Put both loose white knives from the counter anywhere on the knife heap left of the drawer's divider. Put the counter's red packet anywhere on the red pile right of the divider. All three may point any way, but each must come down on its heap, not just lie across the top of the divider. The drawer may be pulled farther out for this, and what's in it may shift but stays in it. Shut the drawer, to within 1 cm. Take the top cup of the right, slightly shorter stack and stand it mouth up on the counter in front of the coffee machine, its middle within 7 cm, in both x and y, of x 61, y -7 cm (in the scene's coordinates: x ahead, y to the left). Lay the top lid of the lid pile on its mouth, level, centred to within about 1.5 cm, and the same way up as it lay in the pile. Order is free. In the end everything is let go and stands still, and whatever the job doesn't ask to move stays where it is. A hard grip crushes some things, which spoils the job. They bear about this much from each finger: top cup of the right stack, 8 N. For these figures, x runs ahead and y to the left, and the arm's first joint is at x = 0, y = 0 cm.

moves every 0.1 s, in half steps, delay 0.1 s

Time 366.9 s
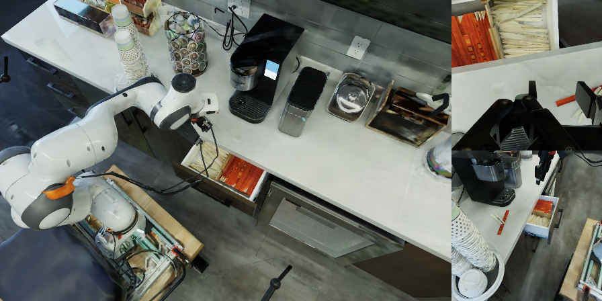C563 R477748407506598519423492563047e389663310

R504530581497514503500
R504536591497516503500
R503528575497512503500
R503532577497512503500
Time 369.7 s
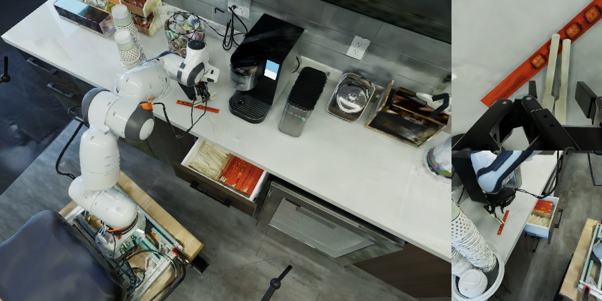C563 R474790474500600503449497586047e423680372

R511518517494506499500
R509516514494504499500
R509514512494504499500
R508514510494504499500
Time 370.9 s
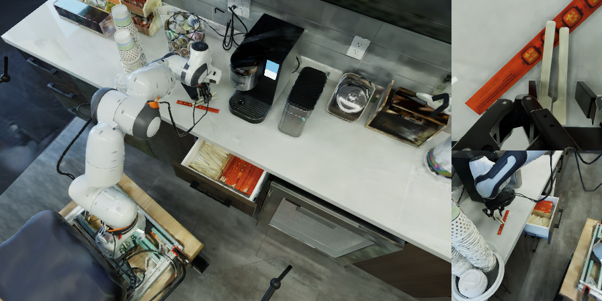C563 R475797478499600501451498587047e426685377

R504498501
hold
hold
hold
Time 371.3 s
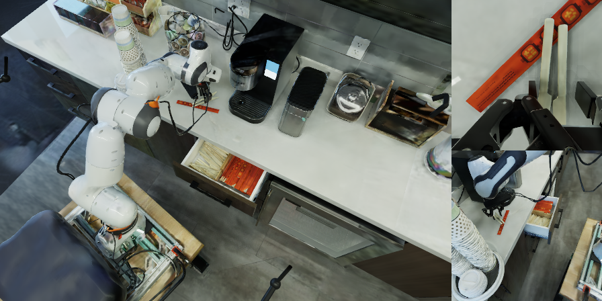C563 R476797478500600500452500588047e426685378

hold
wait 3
R495508497500498500500
R491516496500494500500
R491522496
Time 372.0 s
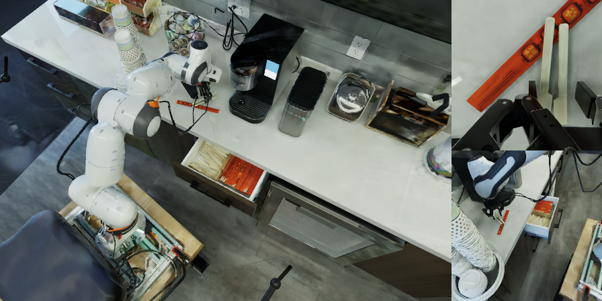C563 R476797478500600500452501588047e426686378

R493526496
R495520497
R498512498
R498506500
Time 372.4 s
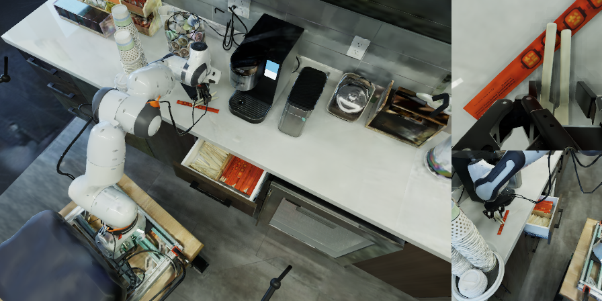C563 R475800477500600498451502587047e426687379

hold
R500502500504496499460
R498502500504496501460
R497502497502496500460
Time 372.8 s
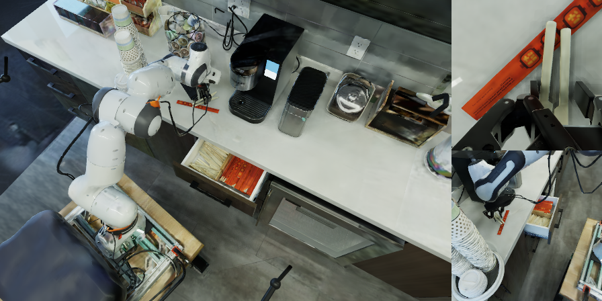C563 R475800478500600499451501587039e426687379

R497500495502498500466
R497500493502498502473
R495500493500500502473
R495500493500500502473
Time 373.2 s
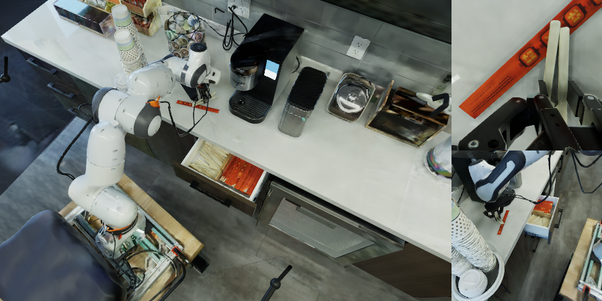C563 R475800478501600500450500587027e426687379

R497500493
R497502493
R497502495
R497500497
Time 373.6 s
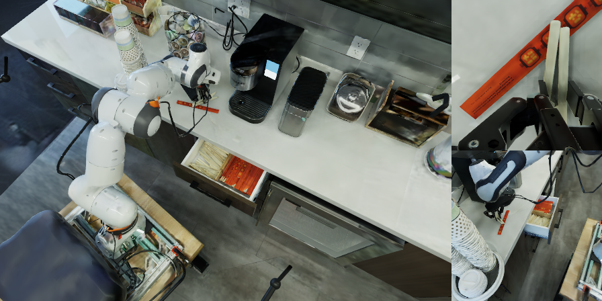C563 R475800478501600500450500587027e426686378

R496478491
R496454483
R498446456500506502490
R499444432500510502490
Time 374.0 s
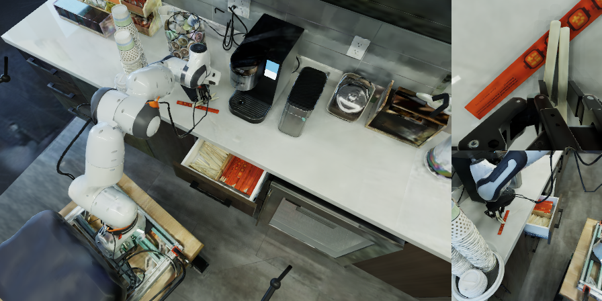C563 R475800476501600500450501587027e426685378

R497454432500510500490
R499466422500512500490
R501474416502516500490
R503480415502518498490
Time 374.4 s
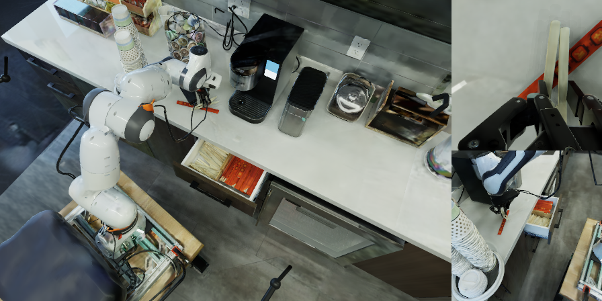C563 R476794465499600498454501589027e423678370

R506480409503518497490
R506480409503518497490
R505478413505520497490
R505478413505520497490
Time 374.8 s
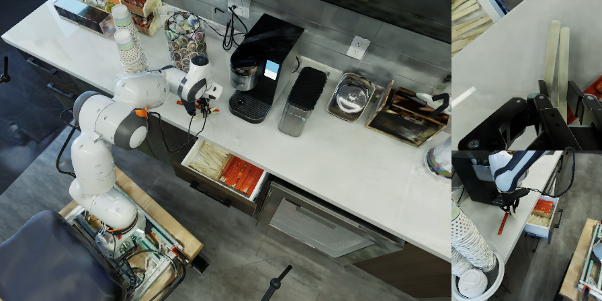C563 R477794450499600498460502591027e420672362

R505480413505522497490
R505482415505522495490
R507484415505522495490
R507484417505522495490
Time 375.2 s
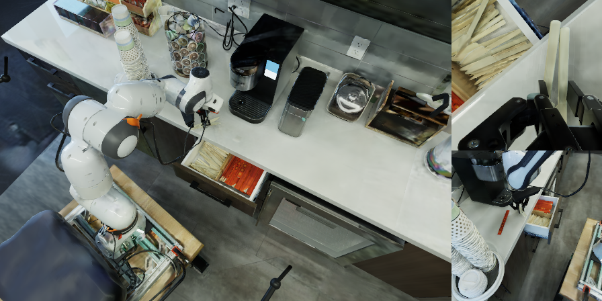C563 R477794437498600498466502594027e417668354

R508484418505522495490
R510486418505522495490
R510486418505520495490
R511486425505520495490
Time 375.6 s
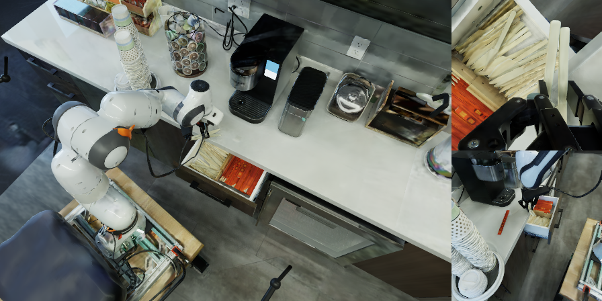C563 R477795422498600498473501596027e414665346

R512484449503516495490
R513482462503514495490
R515482471503512495490
R518484473503512495490
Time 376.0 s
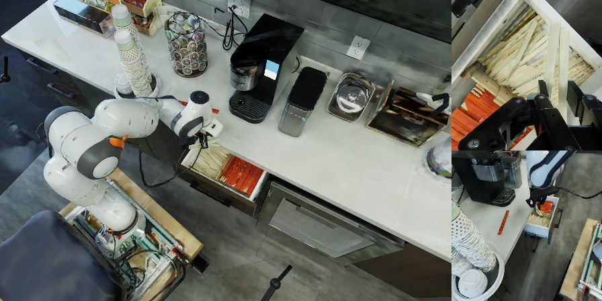C563 R477796410497600498480501598027e411663339

R520484476503510495490
R520482482504510493490
R521482488502508492490
R520480492502508492490
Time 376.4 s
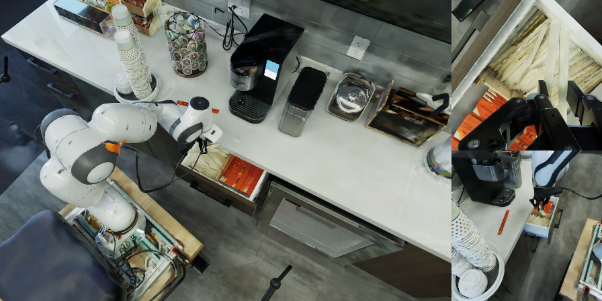C563 R477796404497600499484500599027e409662336

R522482493502506492490
R524482493502508492490
R524482493502508492490
R525480499501506494490
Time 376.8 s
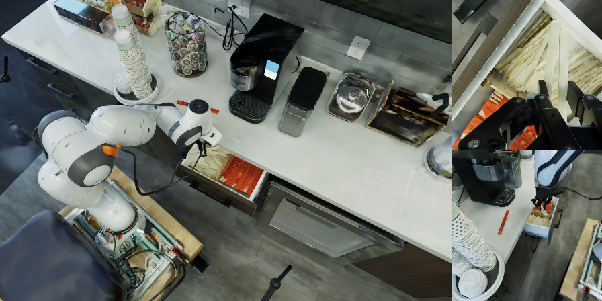C563 R477796401497600499485500599027e408662334

R523480505501506494490
R524480510502504492490
R524480512501504494490
R524480512501504494490
R524480512501504494490
R522482511501504494490
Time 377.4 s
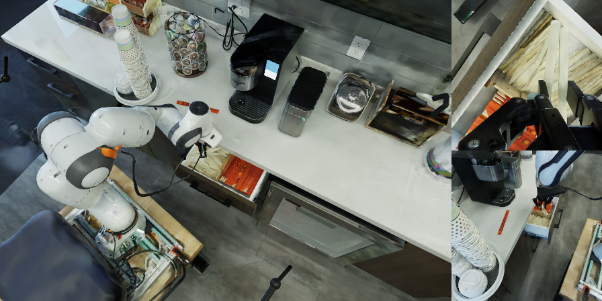C563 R477796400498600500486500599027e408662333

R516486510
R510492509
R505498507
R501502504
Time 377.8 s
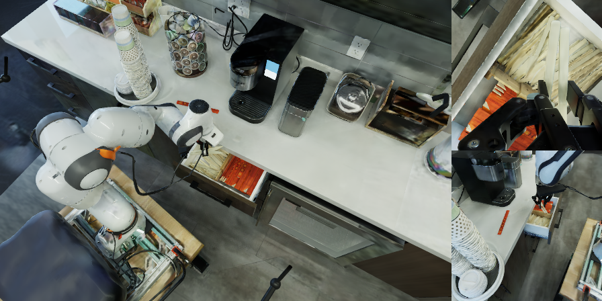C563 R480794401500600501488499599027e407662333

R497504503
R498506502
R500506500
R500506500
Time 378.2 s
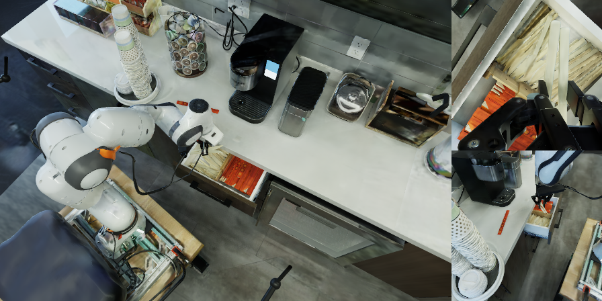C563 R480793401500600501488499599027e407662333

R500504498
hold
hold
hold
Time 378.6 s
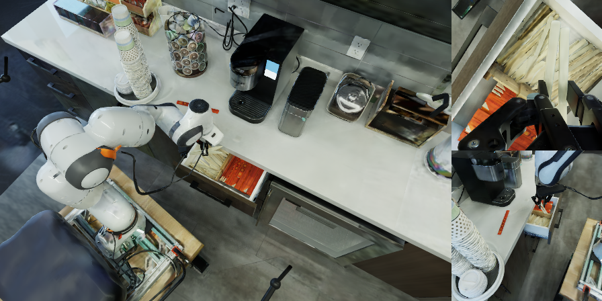C563 R480794401500600500488500599027e408662333

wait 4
R500530500
R500560500
R500568500
R500586502
R498594502
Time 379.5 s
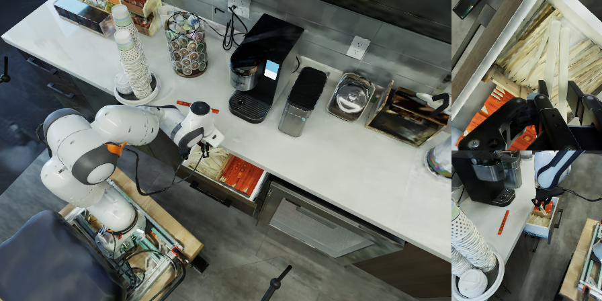C563 R480800401500600499488501599027e411663337

R496584501
R496586501
R496590501
R496574501
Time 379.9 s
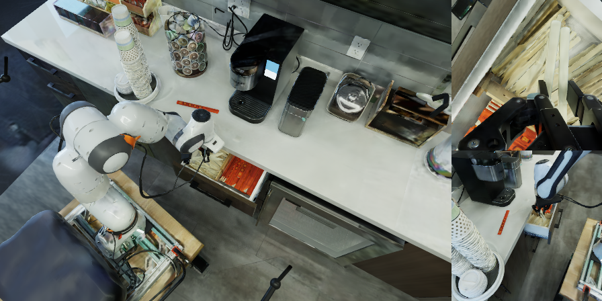C563 R480813401500600498489502599027e417666346

R496572501
R495568503
R497562505
R497560505
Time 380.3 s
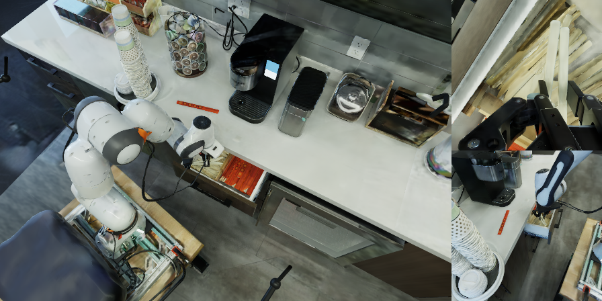C563 R480822401500600498489502599027e422669352

R497544503
R498530502
R498518500502498500518
R502508502504498501518
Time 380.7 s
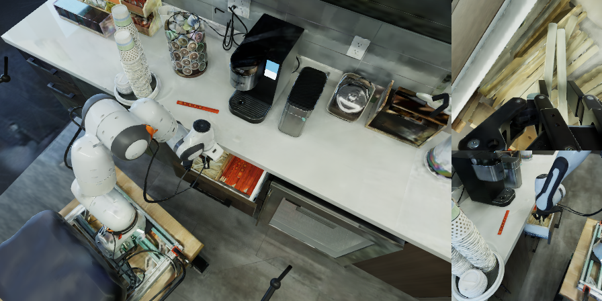C563 R479829401500600498489502599027e426672357

R500504502504498499518
R500504502504498499511
hold
hold
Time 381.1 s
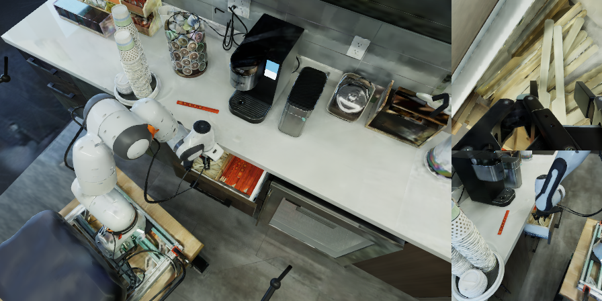C563 R480830401500600500488500599045e427673357

R498498498
R497496497
R497498497
R497498497
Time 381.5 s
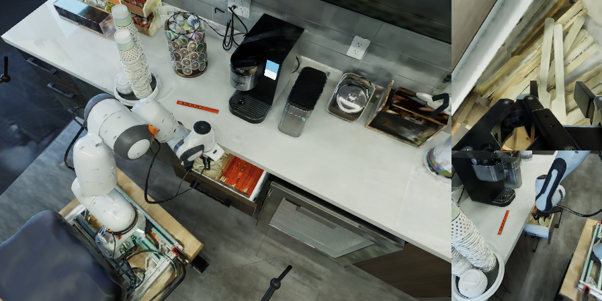C563 R480830401500600500488500599045e427673357

R497496497
R498496498
R498452500
R498408500
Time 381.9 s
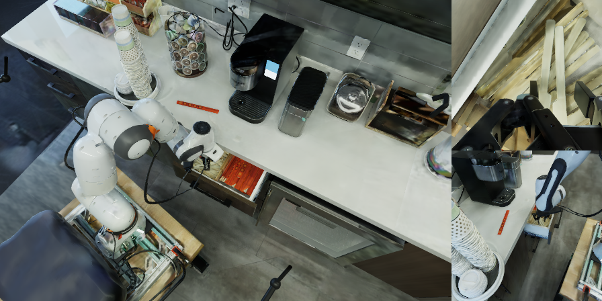C563 R480830401500600500488500599045e427673357

R497368497
R494344492
R488380489
R485424486
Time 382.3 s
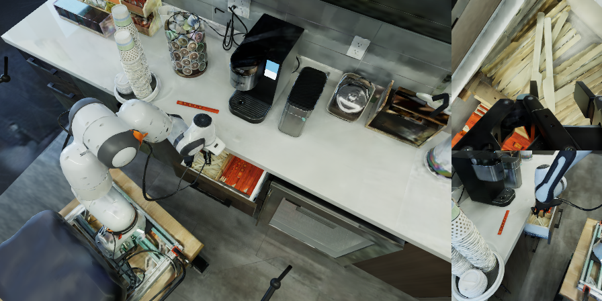C563 R481817403500600502486498599045e420667349

R485468486494504501500
R487494487493504503500
R492502490493504503500
R496502491494506501500
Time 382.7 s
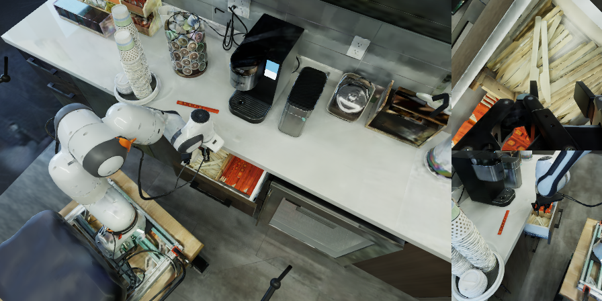C563 R480808402500600503486498599045e415664342

R499500494494504501500
hold
hold
R503496503
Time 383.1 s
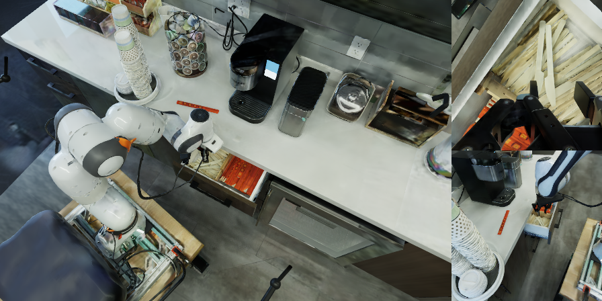C563 R479808401500600500487500599045e415664342

R505496505
R505496505
R503498503
hold
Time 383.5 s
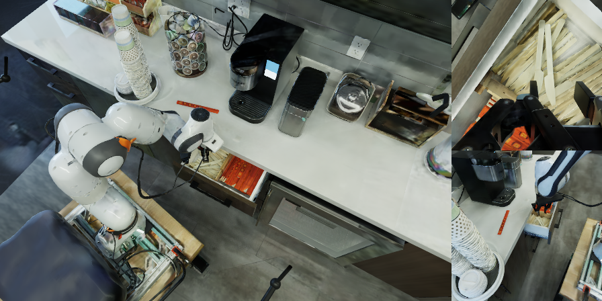C563 R479808401500600500488500599045e414664342

hold
hold
R500456502500504498500
R499412504500506498500
R492390525501510496500
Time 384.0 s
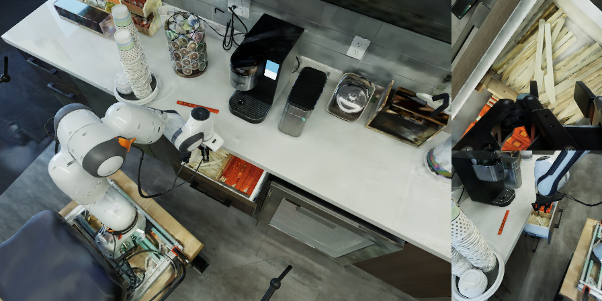C563 R480806401500600499488501599045e414664341

R482384543503512495500
R471416565503514495500
R461452579501514494500
R462482584499512496500
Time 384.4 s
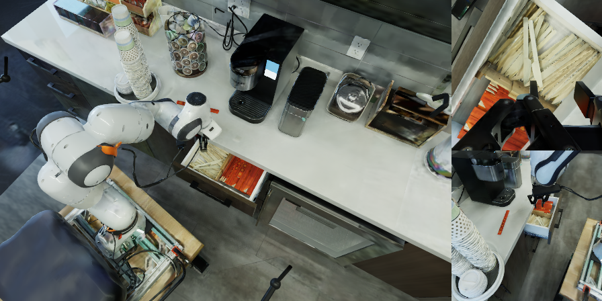C563 R479792406502600500494500600045e408662334

R466500587499512496500
R471508592498512498500
R474512595498514498500
R483512574498510498500
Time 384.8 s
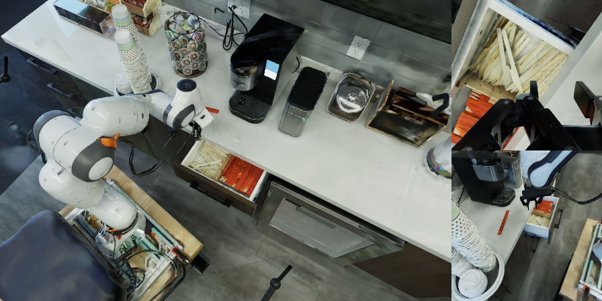C563 R473788419505600500500500600045e407662336

R483512576498510498500
R480512580498510498500
R475512591498512498500
R479512575498510498500
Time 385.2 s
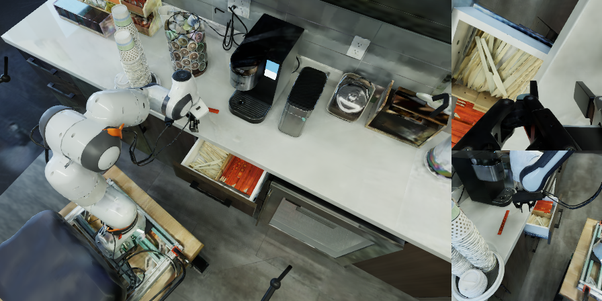C563 R470788430507600500506500600045e409663342

R478514579498510498500
R477514583497510497500
R473512592498512498500
R478512577498510500500
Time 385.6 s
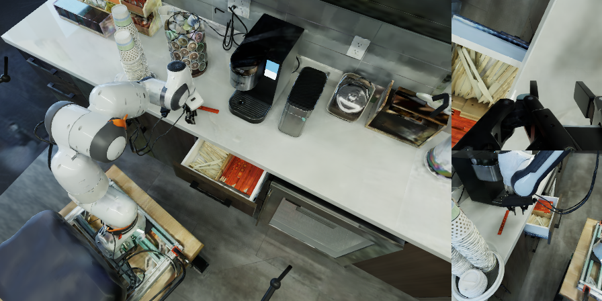C563 R466788440509600499511500599045e410665348

R477514581498510500500
R479514583498510500500
R474514595498512498500
R476516579498508498500
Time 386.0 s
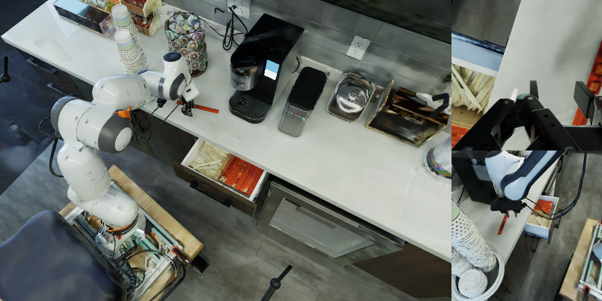C563 R462788451511599498517500599045e412667355

R476520579498508500500
R477522575498510500500
R479520573498510500500
R481520567500508500500
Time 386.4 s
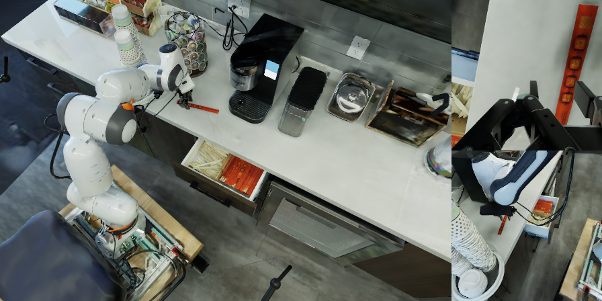C563 R459788462512599497522500598045e413671362

R485520550
R490528535
R493534523498504500500
R494536517
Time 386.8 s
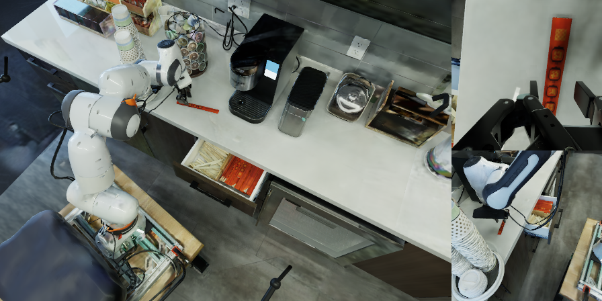C563 R457790469513599497525500597045e413674368

R493536515
R493534515
R494532515
R494532517502502502500
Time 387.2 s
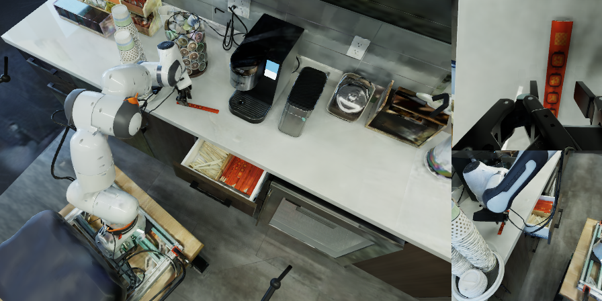C563 R457793470514599495527501596045e414675370

R494530517
R494526517
R494520517
R494516515
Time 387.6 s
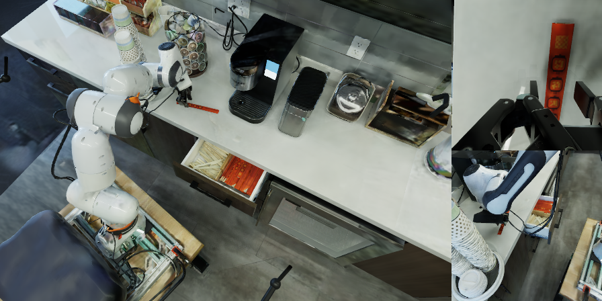C563 R456796470514599494528502596045e414676371

R494514515
R495512513
R496510509
R497506505
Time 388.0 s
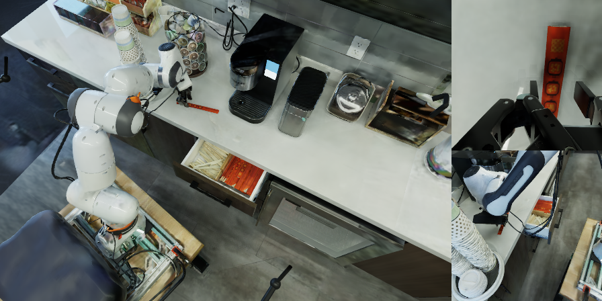C563 R456797471514599495528501596045e415677372

R497502503
hold
R496498499
hold
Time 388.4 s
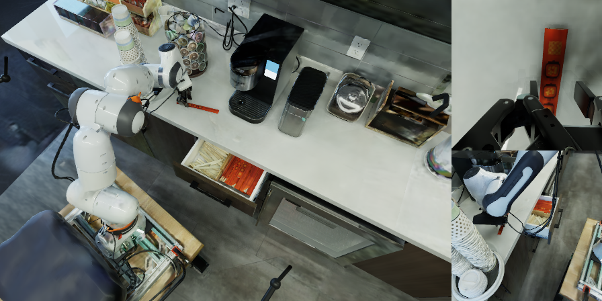C563 R456798472514599495527501596045e415678373

hold
hold
hold
hold
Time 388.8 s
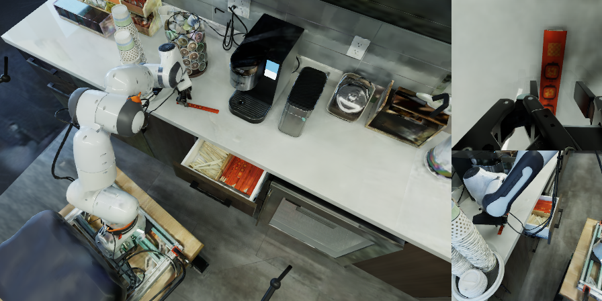C563 R456798472513599496528501596045e415678373

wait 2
R501504496
R499510494
R499516494
R498520491
R499518494
R499514496
